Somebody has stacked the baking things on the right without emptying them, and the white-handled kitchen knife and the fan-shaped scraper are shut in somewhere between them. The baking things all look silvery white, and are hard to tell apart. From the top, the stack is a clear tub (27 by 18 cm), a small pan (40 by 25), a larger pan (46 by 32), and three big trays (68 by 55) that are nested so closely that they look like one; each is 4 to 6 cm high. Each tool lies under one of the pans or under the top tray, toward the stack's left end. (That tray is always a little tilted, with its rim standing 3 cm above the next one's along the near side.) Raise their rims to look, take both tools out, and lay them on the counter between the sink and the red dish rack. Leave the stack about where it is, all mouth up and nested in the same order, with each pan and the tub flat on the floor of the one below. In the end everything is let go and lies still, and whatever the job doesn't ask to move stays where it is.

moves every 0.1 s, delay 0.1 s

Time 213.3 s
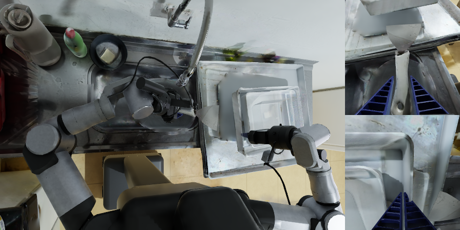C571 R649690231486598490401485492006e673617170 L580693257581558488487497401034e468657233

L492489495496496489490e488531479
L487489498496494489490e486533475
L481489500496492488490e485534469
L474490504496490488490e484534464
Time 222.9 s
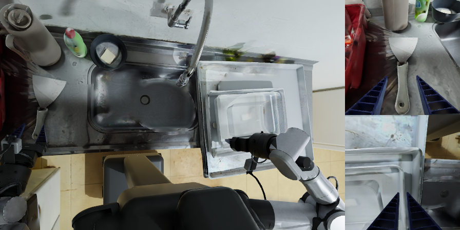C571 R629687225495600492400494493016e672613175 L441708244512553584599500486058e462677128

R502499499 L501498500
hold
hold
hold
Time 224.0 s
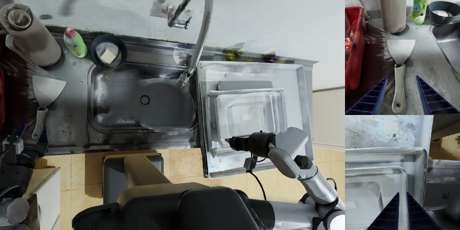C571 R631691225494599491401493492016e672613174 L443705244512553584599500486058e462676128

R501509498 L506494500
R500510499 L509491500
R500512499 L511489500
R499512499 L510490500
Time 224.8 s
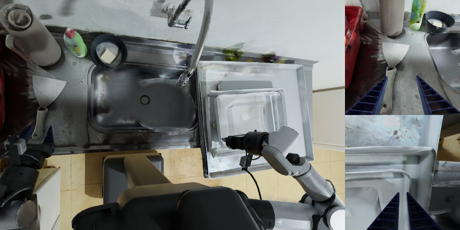C571 R631699225494599491401494492016e672614175 L449700244512553584598483496058e462675127

R499510498 L498500500497481471500
R499511499 L498500500495474460500
R499508498500499500484 L499500500494472456500
R500503498499499500484 L498500501494473457500
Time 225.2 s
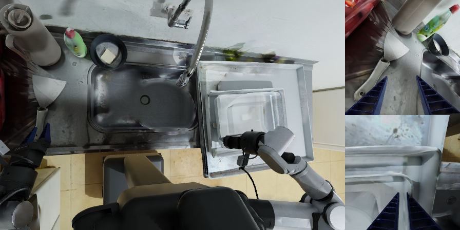C571 R631703225494599491401493491012e672614176 L449700244512553584572438529058e463677128

R500501499499500500493 L498500500495473457500
R500501499500501500492 L498500500495472457500
R500499499500501501492 L499501500494472456500
R500497499 L499501500494473456500
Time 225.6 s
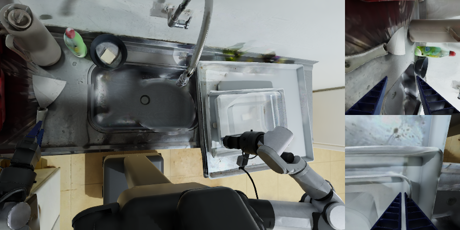C571 R631703225494599491401494491008e672614176 L449700244512553584504415553058e465679128

R500493500499500503492 L499501500494472456500
R501489500499500504492 L499500500494472457500
R501488501500501504492 L500500501495475460500
R501488501500501503492 L500500501496478465500
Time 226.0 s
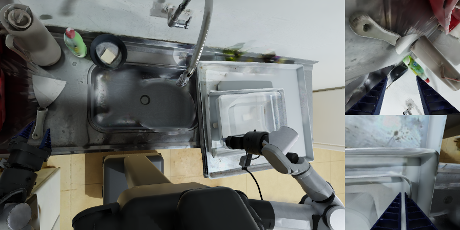C571 R632700225491599490401490491009e672614173 L448700244512554584433442547058e467681128

R501490502500501503492 L500500501497483473500
R501491502e498495495 L501499501497485476500
R502491501500500503492e498495495 L501499501497484475500
R502492501 L500500501497485476500
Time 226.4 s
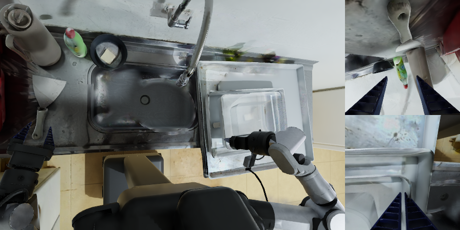C571 R632696225487599489401486491008e672614171 L448700244512553584406480527058e469682128

R501494501500501502492 L500500501498488482500
R502492501500501503492 L500494500499495492500
R503488501500501504492 L501487500e492490496
R502491502 L499490500e492490495
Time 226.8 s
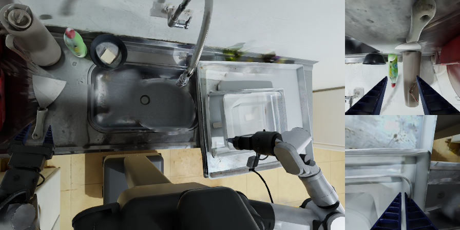C571 R633693225483598489402482491009e672613169 L449698244513553584401501514058e470682128

R501496502 L499495500
R500498501 L500497500
R500498501 L500497500
R500498501 L500497500
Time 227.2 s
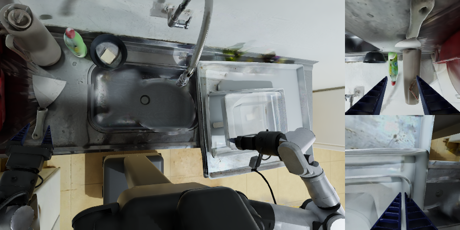C571 R633692225482598489402481492009e672613169 L449696244513553584401500515058e467679127

R500498501 L500497500
R500498501 L500497500
R500498501500500501492e498494499 L500498500
R500498500e498494499 L500498500
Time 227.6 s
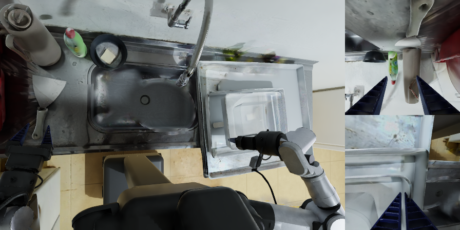C571 R633691225481598489402480492008e672613169 L449695244513553584401500514058e467679127

L500497500
R500499500 L500497500
L500498500
R500498500 L500498500
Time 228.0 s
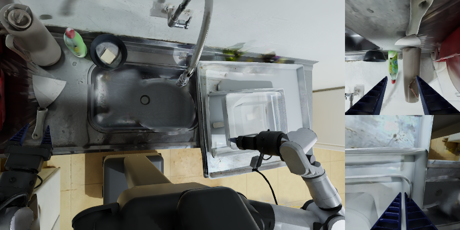C571 R634690225481598489402480492008e672612168 L449694244513553584401500514058e466679127

hold
hold
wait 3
L501499501e500501501
L506499506501501498500e499504504
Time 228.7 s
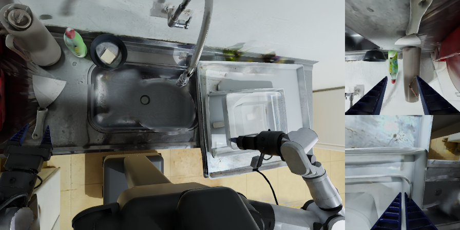C571 R634690226481598489402480492008e672612168 L449693244513553584401501514058e466679127

L513499514503502495500e498509510
L522498521504504492500e497513515
L529497527505505489500e497517521
L536494532506507487500e496520526
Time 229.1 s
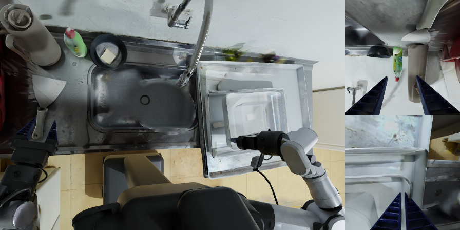C571 R634690225481598489402480492008e672612168 L456693250520549585402508519058e465683132

L544491536507509485500e496521532
L553486539507511484500e497522537
L562482540507513484500e497522543
L570476539506515484500e498520548
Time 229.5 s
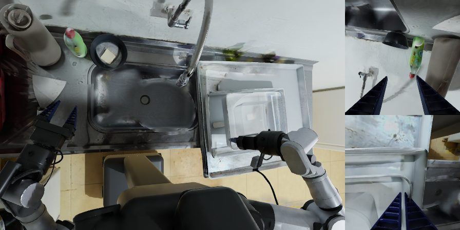C571 R634690225481598489402480492008e672612168 L475688264541534585409526533058e464691145

L578472536505517484500e500518553
L586466531506519485500e502515557
L592462523505521486500e505510560
L596460514504523488500e506505563
